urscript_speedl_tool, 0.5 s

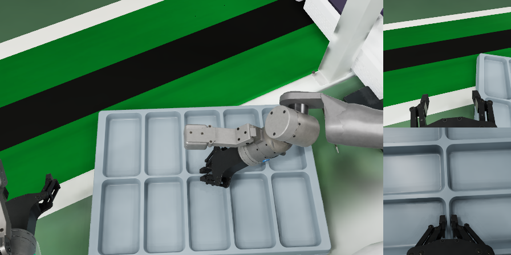R 28 833 323, -57 82 -2, -3 0 100, 10. L -284 678 242, -22 55 81, 96 -4 29, 72. Camera 873, 0 88 47, 100 0 0

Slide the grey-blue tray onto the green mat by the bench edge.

speedl(in_tool([-0.030, -0.097, -0.018, 0.26, 0.00, -0.35]), a=5) # right
rq_move(255) # right
speedl(in_tool([0.000, 0.000, 0.000, 0.00, 0.00, 0.00]), a=5) # left
rq_move(0) # left
